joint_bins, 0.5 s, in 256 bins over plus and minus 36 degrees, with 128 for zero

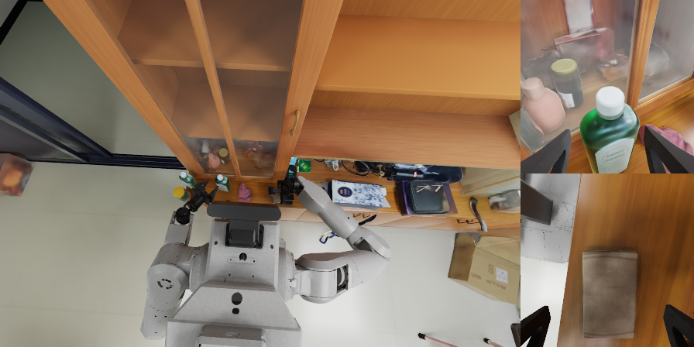R joints -14 -52 44 118 21 -36 73, 375 -142 50, -5 30 -95, 99 17 0, 89. L joints -41 18 11 -135 12 21 26, 371 220 180, 83 -47 -31, -49 -87 -1, 58. Camera 51 -44 1274, 34 2 -94, 6 -100 0

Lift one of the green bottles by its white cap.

128 135 134 123 133 127 124 253 138 127 119 133 124 131 125 169
